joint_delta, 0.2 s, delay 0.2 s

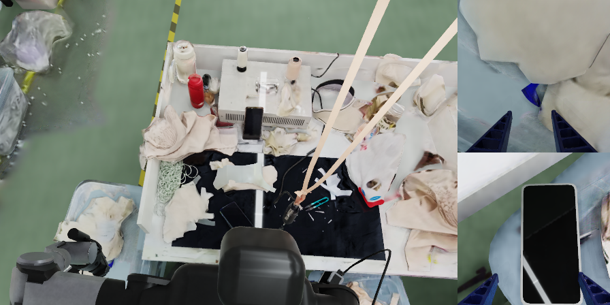R joints 31 -53 40 -125 25 57 7, 106 -336 -77, 44 -26 -86, -51 -86 -1, 77. L joints -9 91 -65 -90 96 24 -35, 141 507 -69, -1 0 -100, 80 60 -1, 42. Camera -7 36 1307, 43 2 -90, 7 -100 1

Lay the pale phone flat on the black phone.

R511502500516512488512501 L500500500500500500500499
